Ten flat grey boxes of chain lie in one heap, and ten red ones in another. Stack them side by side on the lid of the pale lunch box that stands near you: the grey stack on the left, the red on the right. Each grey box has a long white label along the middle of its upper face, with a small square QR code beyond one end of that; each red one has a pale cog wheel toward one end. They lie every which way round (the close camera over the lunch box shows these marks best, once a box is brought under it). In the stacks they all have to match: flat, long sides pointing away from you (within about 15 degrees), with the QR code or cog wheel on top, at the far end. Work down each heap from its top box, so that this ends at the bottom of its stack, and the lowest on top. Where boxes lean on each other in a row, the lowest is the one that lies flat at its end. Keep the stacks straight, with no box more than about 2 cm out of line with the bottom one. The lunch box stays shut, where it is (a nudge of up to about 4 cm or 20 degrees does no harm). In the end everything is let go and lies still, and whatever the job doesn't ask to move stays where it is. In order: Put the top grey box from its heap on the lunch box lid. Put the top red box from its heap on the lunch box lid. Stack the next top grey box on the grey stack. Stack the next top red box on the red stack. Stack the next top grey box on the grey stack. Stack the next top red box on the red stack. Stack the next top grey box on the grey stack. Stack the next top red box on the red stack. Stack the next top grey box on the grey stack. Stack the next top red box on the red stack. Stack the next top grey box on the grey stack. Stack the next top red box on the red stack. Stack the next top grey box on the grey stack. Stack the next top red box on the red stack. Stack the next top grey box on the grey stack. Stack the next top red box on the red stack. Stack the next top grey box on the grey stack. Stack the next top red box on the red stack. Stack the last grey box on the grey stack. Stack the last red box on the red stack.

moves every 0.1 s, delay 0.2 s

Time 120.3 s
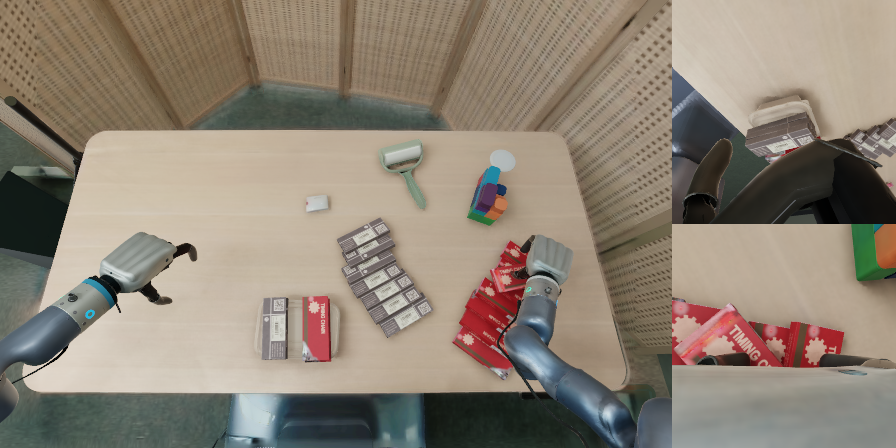C570 R607711305473594521544492589053e595623223 L423673287543588481540500592077e371593202

R509499491496478491508
R510499492496478491507
R510500492496478491508
R511500492496477490507
R511499492496477490508
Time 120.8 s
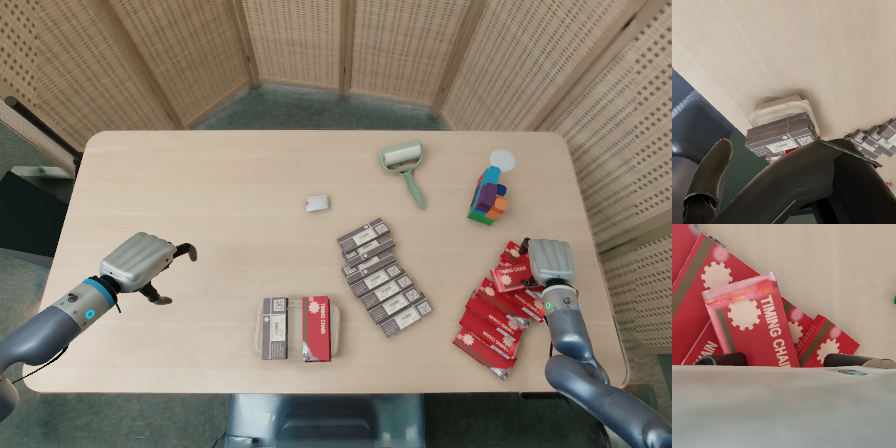C570 R608711302479598507504494600059e601618218 L423673287543588481540500592077e371593202

R509498494497477490506
R506498499499486493505
R502501502500495496500
R497502502
R497501501
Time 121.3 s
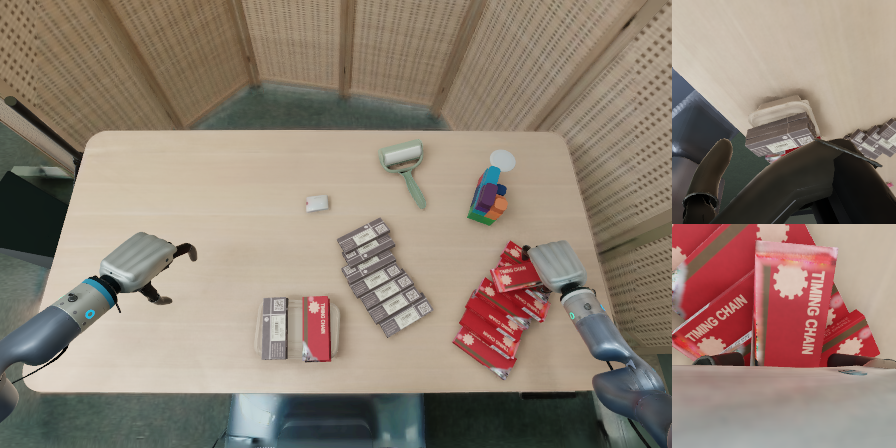C570 R613711299492600497473500596064e601616219 L423673287543588481540500592077e371593202

R498500501
R498500501
R498500501
R498500501
R498500501
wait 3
R500501500501500499500
R500502500501500497500
R500504499501500497500
R500505499501501497500
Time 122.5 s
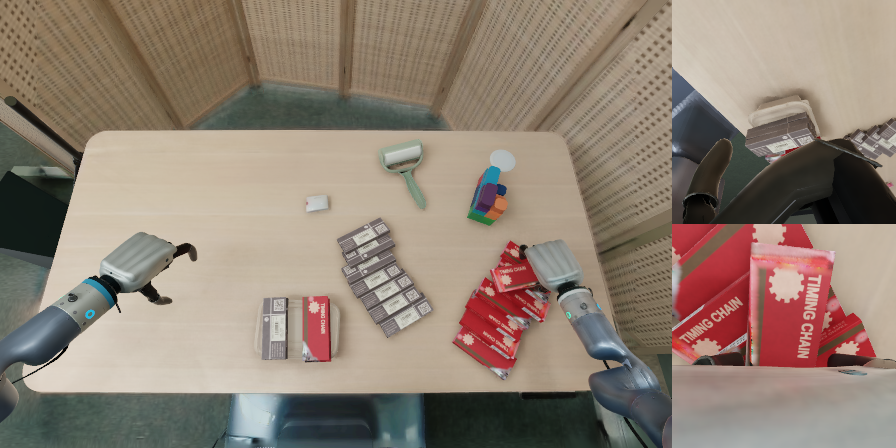C570 R612711299494600498472500596064e600617220 L423673287543588481540500592077e371593202

R500504499501501496500
R500504499501501497500
R500504498
R500500500
R500500500
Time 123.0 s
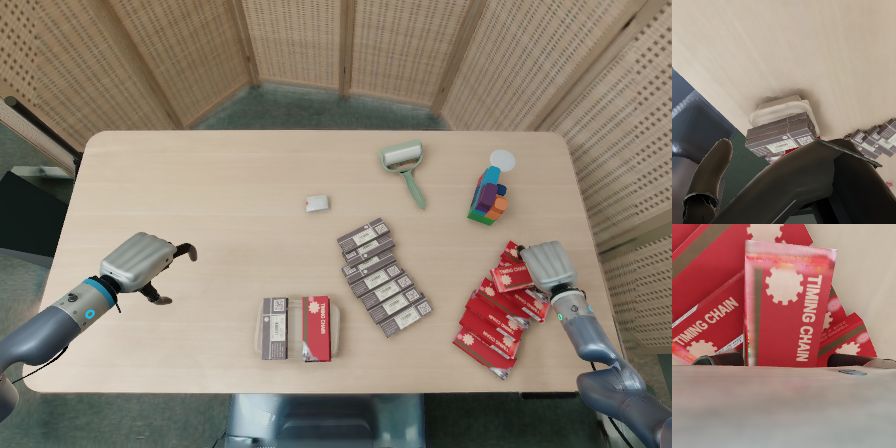C570 R612713300499600501472499596064e600618219 L423673287543588481540500592077e371593202

hold
hold
hold
R500496500
R500492500
R503493495500495500500
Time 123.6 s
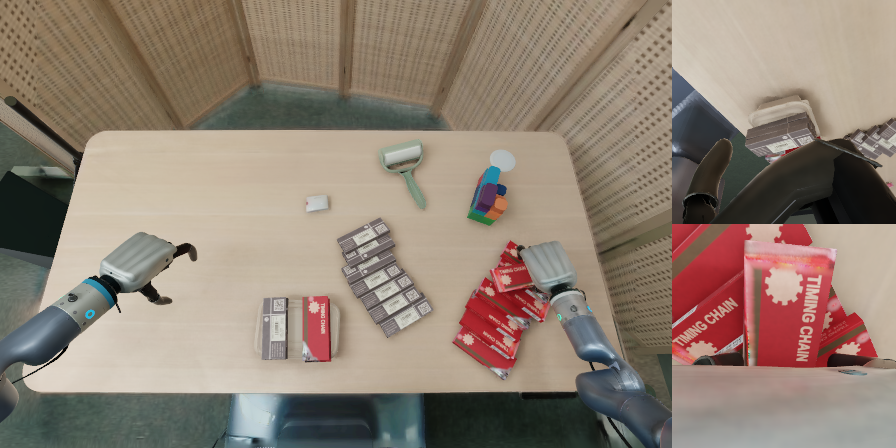C570 R612713299499600500472500596064e600618219 L423673287543588481540500592077e371593202

R507496489500490499500
R509499492500492496500
R505501498501497497500
R500502499
R501502499
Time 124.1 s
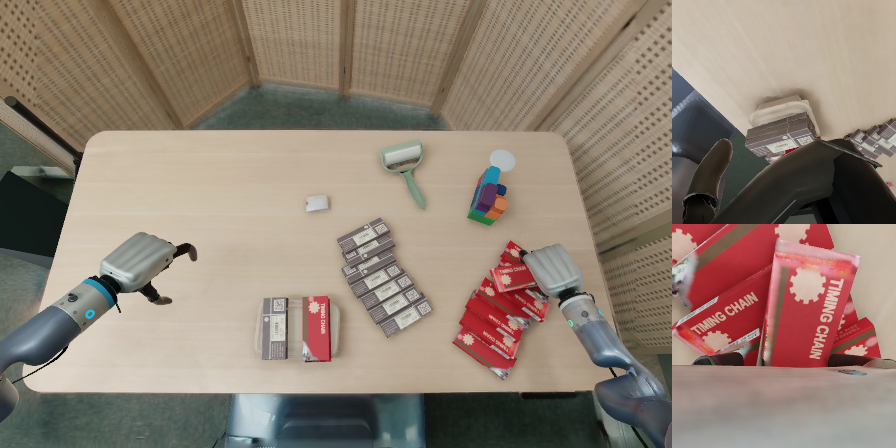C570 R612711297500600500464500593064e601617218 L423673287543588481540500592077e371593202

R502501499
hold
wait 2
R501501499500500499500
R501503499501500497500
R500503500501501497500
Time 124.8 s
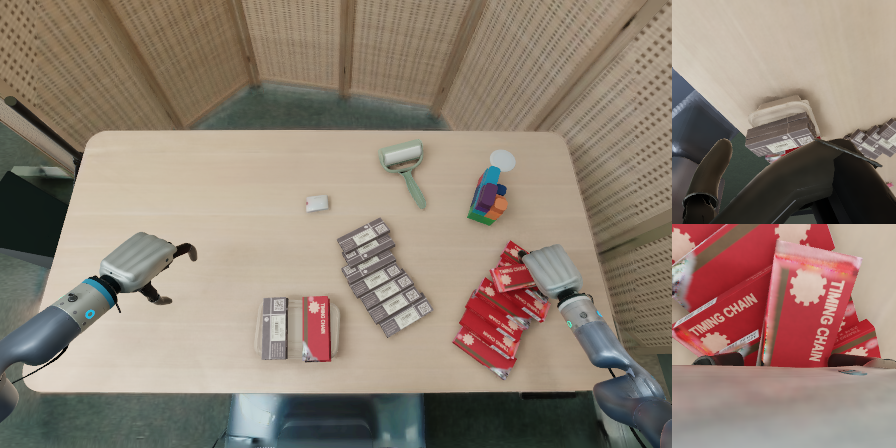C570 R612711297501600500463500593064e601618218 L423673287543588481540500592077e371593202

R499504499501501497500
R500504499501500497500
R499504499501500497500
R499504499
R499503498
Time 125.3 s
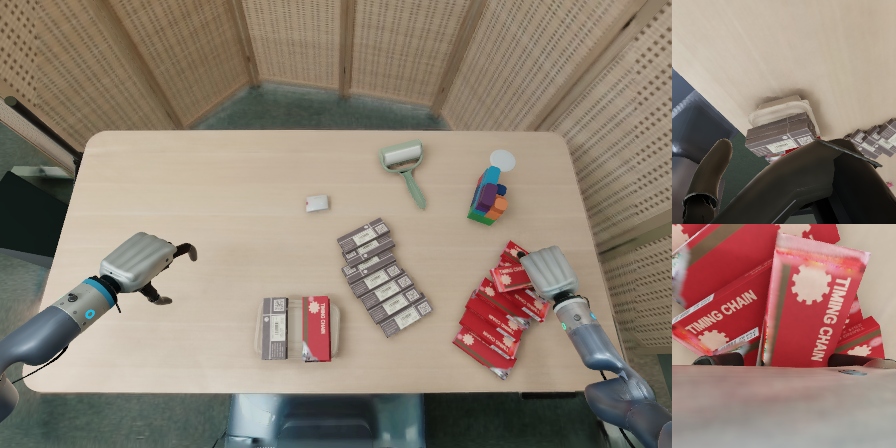C570 R613712297508600503463500593064e600619217 L423673287543588481540500592077e371593202

R500500500
hold
hold
hold
hold
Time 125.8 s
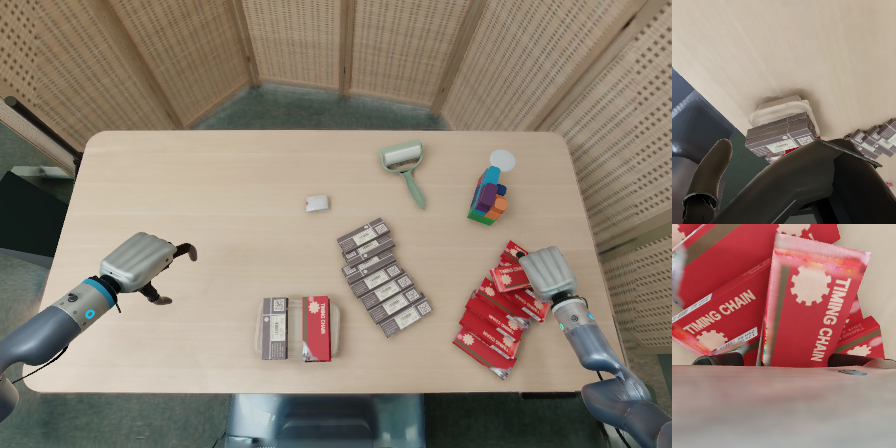C570 R613713297508600504463500593064e600619217 L423673287543588481540500592077e371593202

R500497500
R500493500
R508494504500506502500
R517496508500512505500
R520497510499515506500
R520497510499515505500
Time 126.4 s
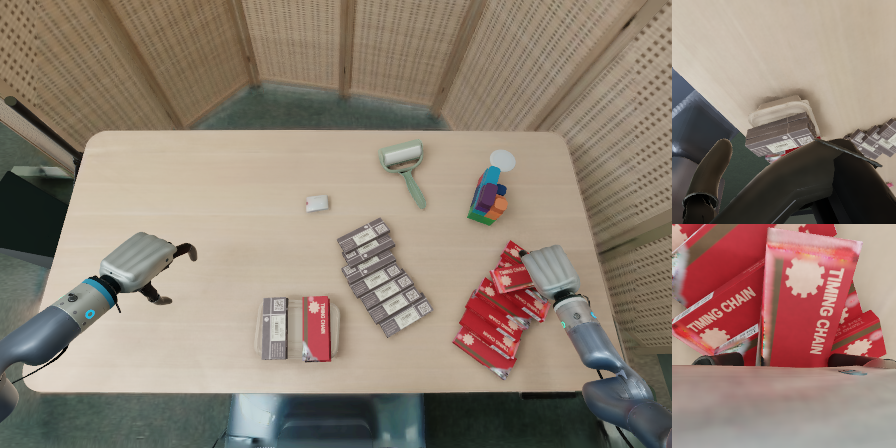C570 R614712297506600502469500595064e601618217 L423673287543588481540500592078e371593202

R512498507500508502500
R505500504
R500501502
hold
hold
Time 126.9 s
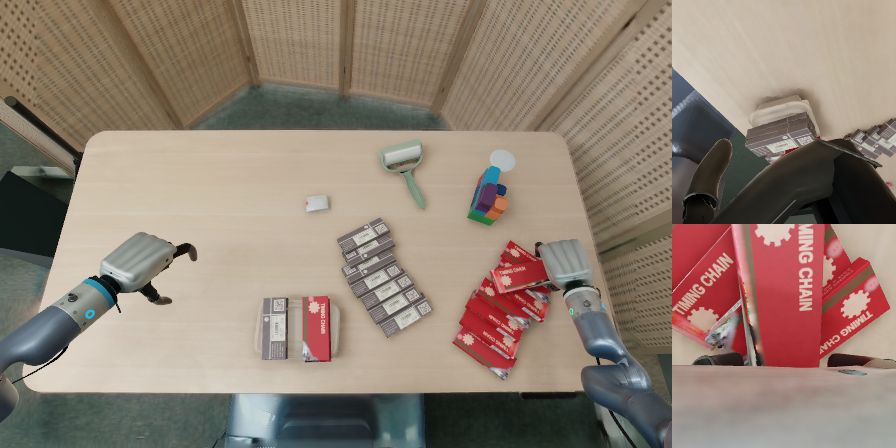C570 R621711300500600500484500599064e600618219 L423673287543588481540500592078e371593202

hold
R500500501
R500502501
R500503501
R500503501
R500502501
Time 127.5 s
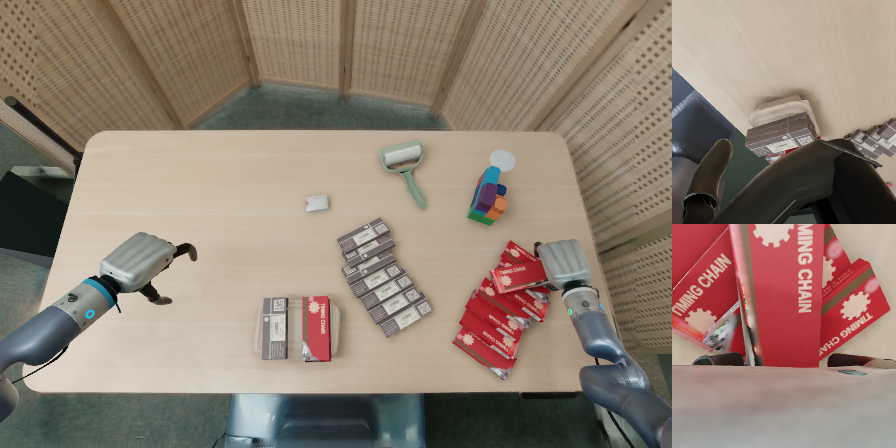C570 R621712301501600500484500599064e600619219 L423673287543588481540500592078e371593202

R500503501
R500502501
hold
hold
hold
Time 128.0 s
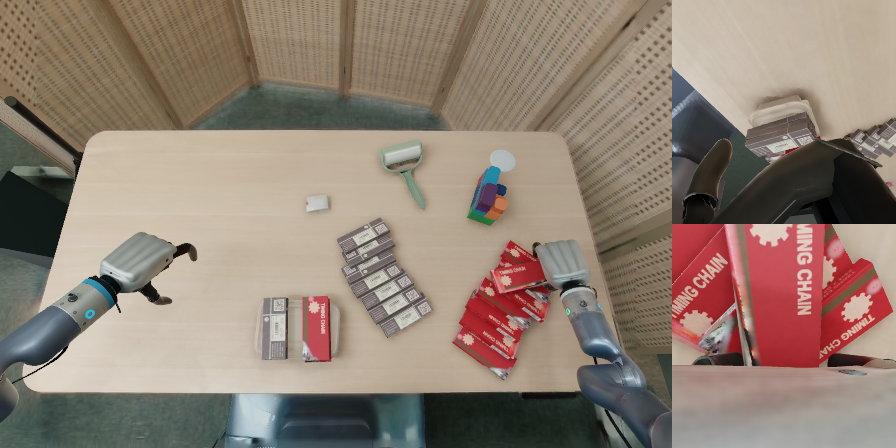C570 R621713301501600500484500599064e599620219 L423673287543588481540500592078e371593202

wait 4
R500496500
R500491500
R493491498500498504507
R487495495499496506507
R483499493498494505513
R482498494499494505511
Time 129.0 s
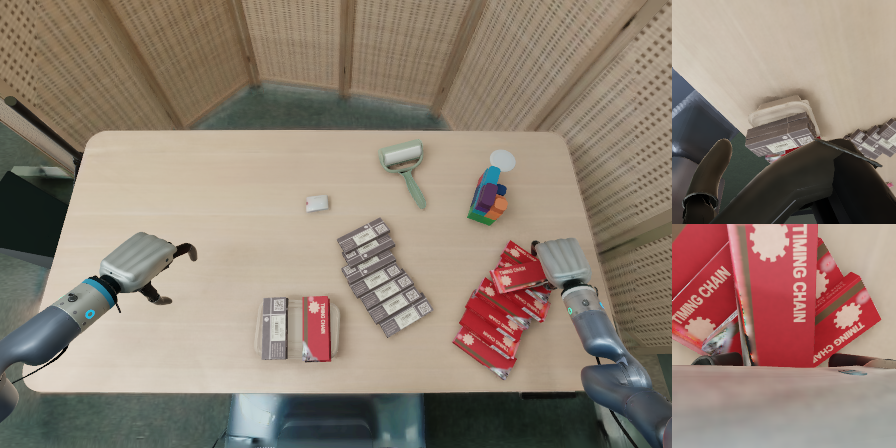C570 R618711301496600500482499598066e600617219 L423673287543588481540500592078e371593202

R490499497500496502507
R498501499500499500505
hold
hold
hold
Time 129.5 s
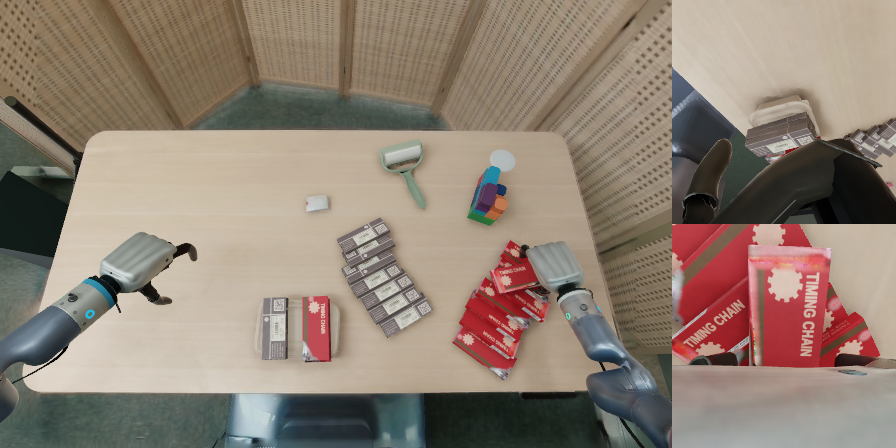C570 R612711298491600498475500597075e601616219 L423673287543588481540500592078e371593202

hold
R501502500
R501504500
R500504500
R499504500
R499504500
R499504500
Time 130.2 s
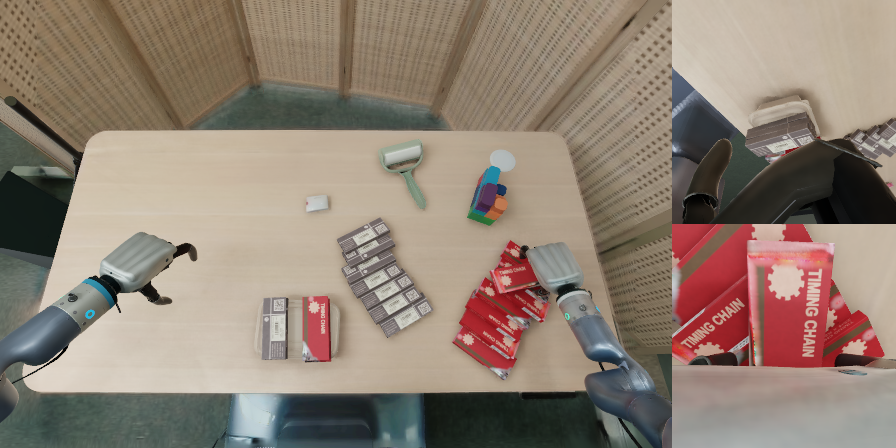C570 R613713298491600498476500597075e600617219 L423673287543588481540500592078e371593202

R499504500
R499504500
R498503500
R498501501
R499500501
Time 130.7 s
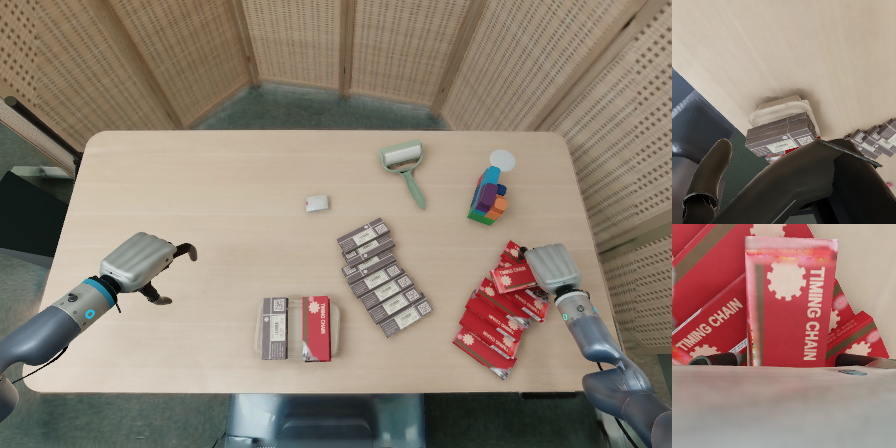C570 R613714298491600498476500597075e599619220 L423673287543588481540500592078e371593202

hold
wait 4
R500501500500499502496
R500501500499499503500
R501501500499500502500
R500501500499500504500
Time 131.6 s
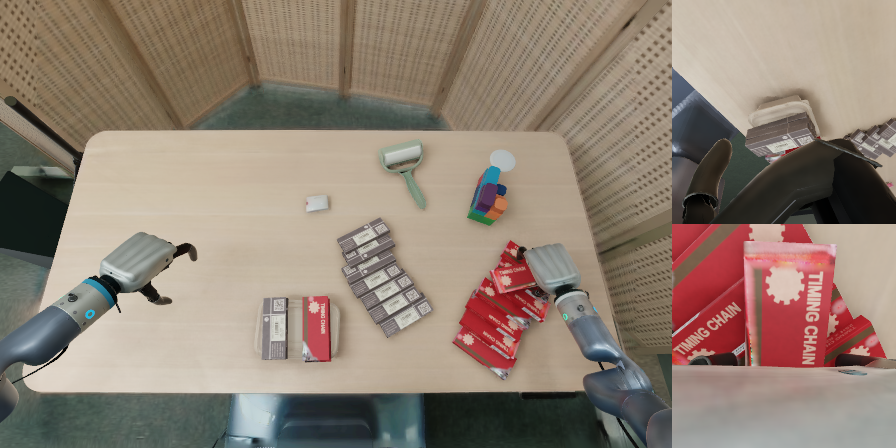C570 R612715298489599498475500597075e599620220 L423673287543588481540500592078e371593202

R501501500499500502460
R500500500500499500460
R499500500500500501476
R499500500500500501476
R500500500500500501476
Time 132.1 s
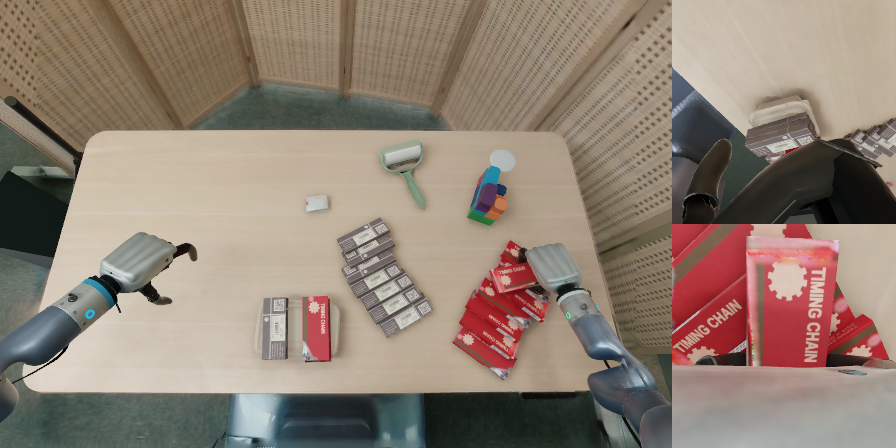C570 R612715299487599496475500597057e598620221 L423673287543588481540500592078e371593202

R500497500
R500495500
R500492500
R502489501
R503492501
